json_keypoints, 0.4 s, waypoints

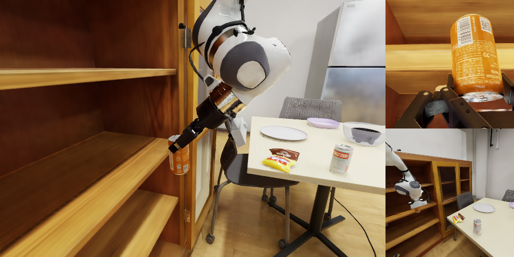R 582 278 179, 42 58 -70, -82 57 -1, 58. Camera 100 398 385, 90 -31 -30, -33 -94 0
{"arm": {"points": [532.1, 209.2, 263.3, 614.0, 256.0, 179.4, 549.9, 300.8, 178.3]}}

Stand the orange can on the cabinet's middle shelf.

{"arm": {"points": [553.4, 327.9, 261.1, 618.8, 389.1, 178.9, 587.5, 411.0, 179.2]}}
